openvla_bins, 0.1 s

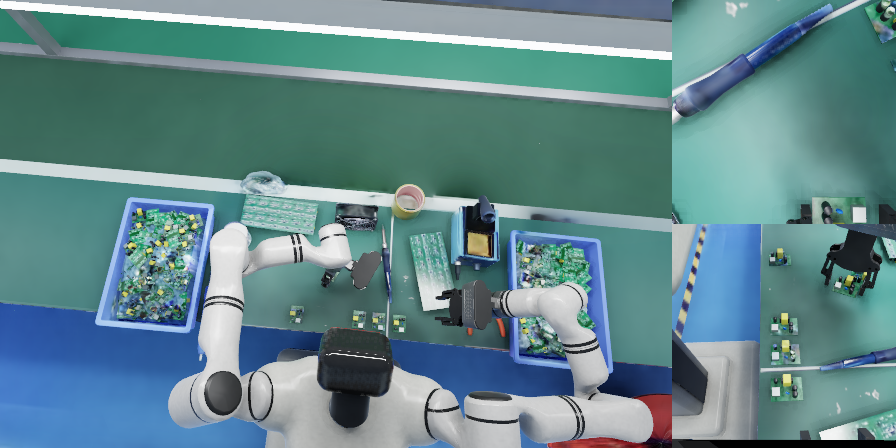R 268 214 1034, -49 22 84, 10 -95 30, 45. L -8 139 1160, -1 31 95, -51 81 -28, 61. Camera 1166, 1 -31 -95

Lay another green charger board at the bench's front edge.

128 128 128 128 128 128 183 128 128 128 128 128 128 88
